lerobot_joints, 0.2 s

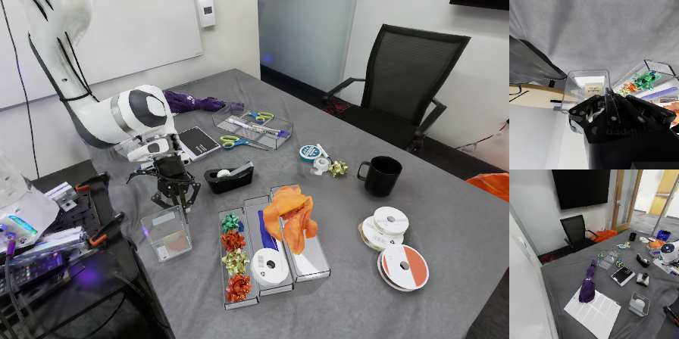R joints 18 23 -38 -147 -72 148 153, 333 -267 79, -18 -68 -71, 97 -25 0, 3. Camera 262 -714 603, 41 62 -67, 81 -59 -5
{"j1.pos": 17.7, "j2.pos": 23.2, "j3.pos": -38.5, "j4.pos": -147.1, "j5.pos": -72.3, "j6.pos": 148.0, "j7.pos": 153.3, "grip.pos": 3}

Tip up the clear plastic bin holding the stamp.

{"j1.pos": 18.9, "j2.pos": 28.6, "j3.pos": -37.8, "j4.pos": -143.1, "j5.pos": -70.8, "j6.pos": 144.8, "j7.pos": 155.6, "grip.pos": 0}
